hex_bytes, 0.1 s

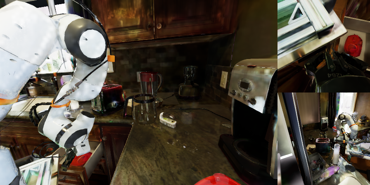R -430 537 483, -48 87 -6, -7 3 100, 19. Camera 733, -2 27 96, 100 6 0

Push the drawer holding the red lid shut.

7B97E38307F080F7F8CAD
